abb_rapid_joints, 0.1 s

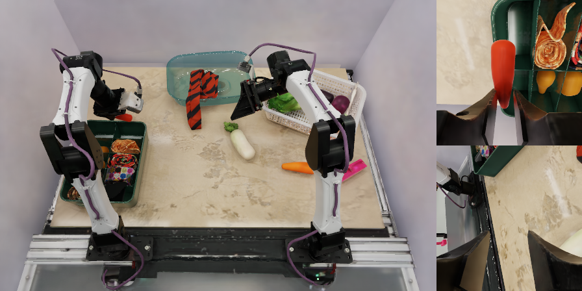R joints 15 125 117 -66 -66 -22, 379 -46 211, -14 91 -39, 64 -21 -74, 49. L joints 9 117 112 -82 15 102, 408 358 160, 9 -24 -97, -99 6 -10, 21. Camera -154 6 977, 48 0 -88, 1 -100 0
T_ROB_R: MoveAbsJ [15.1,125.3,116.6,-66.5,-66.1,-21.7], vmax, fine, tool0;
T_ROB_R: g_MoveTo 49.5;
T_ROB_L: MoveAbsJ [8.6,117.2,112.3,-81.6,14.5,102.4], vmax, fine, tool0;
T_ROB_L: g_MoveTo 20.6;

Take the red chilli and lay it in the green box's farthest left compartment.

T_ROB_R: MoveAbsJ [15.2,125.9,117.2,-66.9,-66.2,-22.0], vmax, fine, tool0;
T_ROB_R: g_MoveTo 50.4;
T_ROB_L: MoveAbsJ [12.4,120.2,115.7,-84.9,9.2,104.1], vmax, fine, tool0;
T_ROB_L: g_MoveTo 7.0;
